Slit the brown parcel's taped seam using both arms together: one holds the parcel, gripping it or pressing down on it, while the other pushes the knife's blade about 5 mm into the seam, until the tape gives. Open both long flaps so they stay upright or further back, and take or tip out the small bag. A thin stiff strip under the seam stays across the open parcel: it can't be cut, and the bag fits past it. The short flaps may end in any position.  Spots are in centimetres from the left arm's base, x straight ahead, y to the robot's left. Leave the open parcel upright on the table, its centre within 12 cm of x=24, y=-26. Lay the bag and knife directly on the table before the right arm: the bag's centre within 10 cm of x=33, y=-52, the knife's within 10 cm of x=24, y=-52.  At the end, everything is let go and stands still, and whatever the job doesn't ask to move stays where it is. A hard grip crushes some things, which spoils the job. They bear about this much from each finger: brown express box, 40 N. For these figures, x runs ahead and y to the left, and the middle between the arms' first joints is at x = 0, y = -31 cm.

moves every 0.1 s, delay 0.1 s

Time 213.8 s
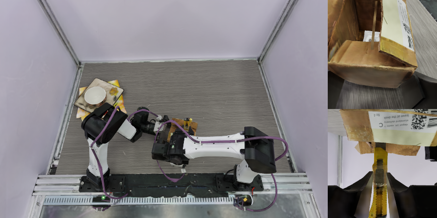C559 R516699345522568570403506525023 L505733348596517480478512403080

R530494492
R533499492500500496490
R535501493499501495490
R528501494499501495490
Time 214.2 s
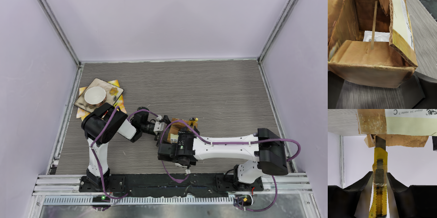C559 R522696343520568570403504525023 L505733348596517480478511403080

R519501496499501495490
R513503498499501495490
R511505498499500495490
R504507495499500495490
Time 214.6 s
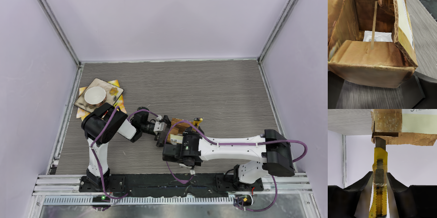C559 R524695343521568570403504525023 L505733348596517480478511403080

R498508492499500495490
R493509488499500496490
R490509485500501497490
R491505482
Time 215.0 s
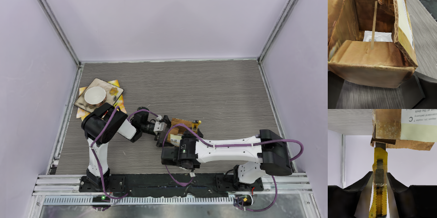C559 R522698340522568570403507524023 L505733348596517480478511403080

R492502479
R494500478
R494500476 L500500503
R497500482498502499490 L501500504
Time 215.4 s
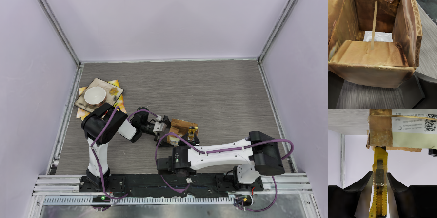C559 R518698334521567571403506523023 L504733348596517479477511403080

R500500486499503498490 L501500503
R501500489499503497490
R499500489500502497490
R499500491500502497490
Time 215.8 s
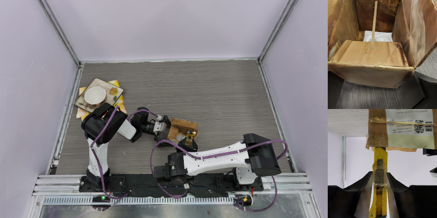C559 R517699329521568570403506524023 L504733348596517480478511403080

R500500492
R500500493
R499501492
R498501492
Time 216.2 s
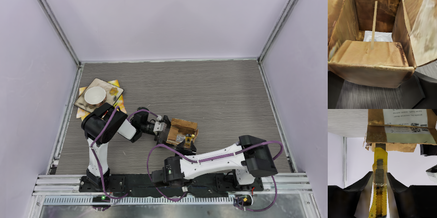C559 R515699327522568570403505525023 L504733348596517480478511403080

R499501493
R501500495
R503500497
R503499499
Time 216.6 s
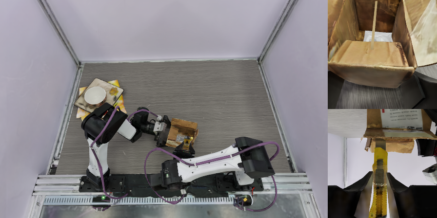C559 R514699325522568570403505525023 L504733349596517480478511403080

R503499499500500497490
R503499500500500497490
R503499500500500497490
R502499500
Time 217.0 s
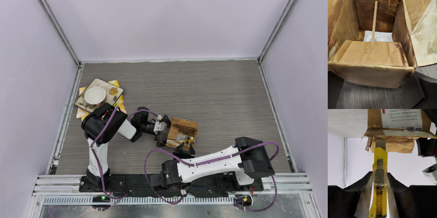C559 R515699325522568570403506525023 L504733349597517481479512403080

hold
hold
hold
hold
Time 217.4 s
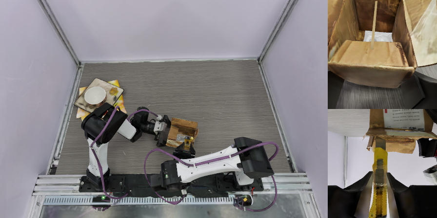C559 R515699325524567570404508525023 L504733349597517481479512403080

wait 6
R497498514501500504490
R495495529502499509490
R495495530502499509490
R496492539504498512490
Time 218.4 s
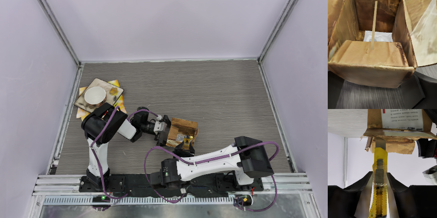C559 R514699328523569569404505526023 L504733349597517481479512403080

R495491542505496512490
R495496543506496513490
R495499544507496513490
R493507532507495511490
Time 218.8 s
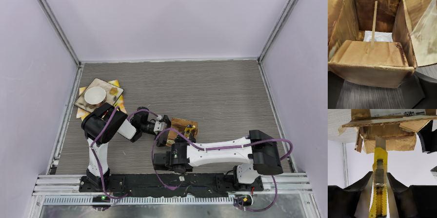C559 R515699340515571569404493528023 L504733349597517481479512403080

R492515521506495509490
R492519514506496508490
R493520512506497508490
R495512511506499508490
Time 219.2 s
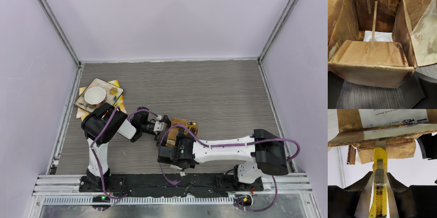C559 R515706343510570570403489524023 L504733349597517480478512403080

R495510511506500507490
R496507510505500507490
R498509510505500506490
R500509510505500504490
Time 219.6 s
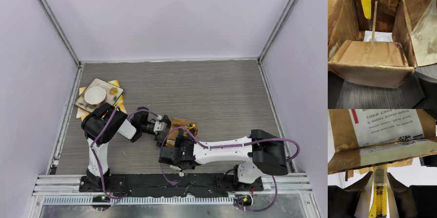C559 R514710344506570571404485523023 L504733349597517480478512403080

R500505509505500504490
R499501508505501504490
R500499508504501503490
R498499508505501506490
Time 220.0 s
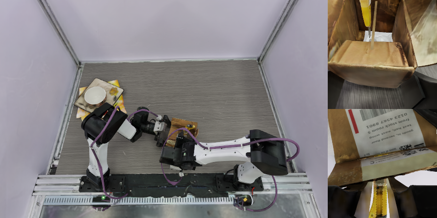C559 R514712344504570572404483522023 L504733349597517480478512403080

R496500509506500510490
R494501509507500514490
R492500510508500517490
R492494510507501515490
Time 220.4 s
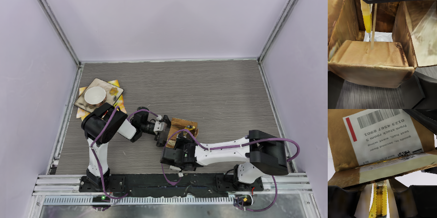C559 R513714345499569572405477521023 L504733349597517480478512403080

R493491510506501512490
R495490509506501509490
R498491508505501507490
R500492508505501505490
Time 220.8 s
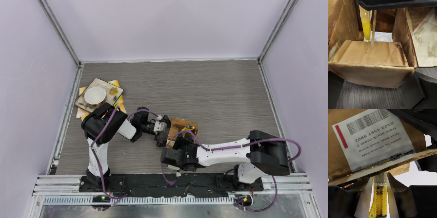C559 R511714345495568573407470521023 L504733349597517480478512403080

R501492507505501504490
R501493507504501504490
R500494505503501503490
R500497503
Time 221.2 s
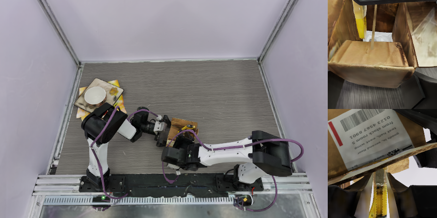C559 R512713347493565575408466520023 L504733349597517480478512403080

R499498501
hold
hold
R499494499
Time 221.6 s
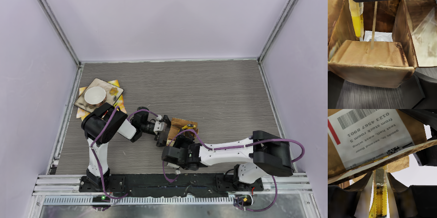C559 R512712347493565576408466520023 L504733349597517480478512403080

R499489499
R499485498
R499481497
R497479497
R495477498
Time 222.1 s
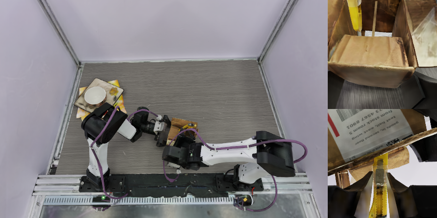C559 R512710347493565576408466520023 L504733349597517480478512403080

R491476498
R487475498
R483478498
R482482498
